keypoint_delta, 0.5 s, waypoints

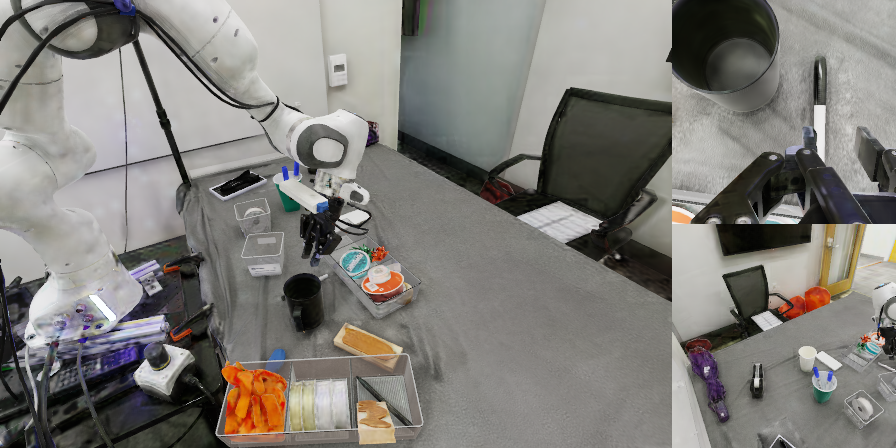R -98 530 634, -35 90 -27, -59 0 80, 32. Camera 621, -4 57 82, 100 7 0

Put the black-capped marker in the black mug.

R485562488498501505503501498
